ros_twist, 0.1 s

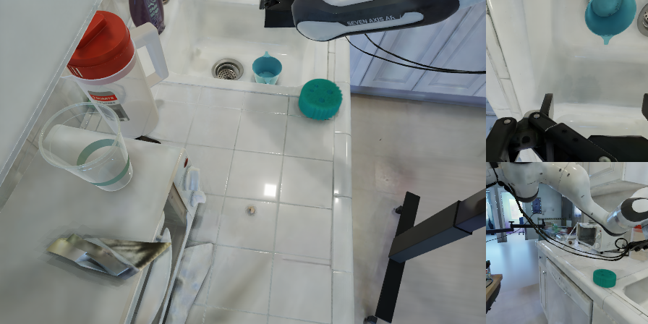R 792 -129 284, 13 -47 -87, 93 36 -5, 88. Camera 589 570 824, 20 -42 -89, -90 -43 0

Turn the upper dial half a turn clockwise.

twist: {linear: {x: -0.019, y: 0.033, z: 0.016}, angular: {x: -0.42, y: 0.56, z: 0.85}}
gripper: {position: 0.087}
